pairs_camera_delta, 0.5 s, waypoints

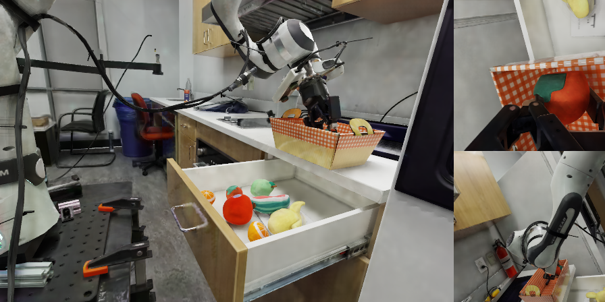R 269 -32 593, 16 95 -28, -16 30 94, 47. Camera 388, 5 -96 -27

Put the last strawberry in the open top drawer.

position x=-45 y=-104 z=-9 rotation rx=+0.0 ry=-0.1 rz=+1.0 grip=-40
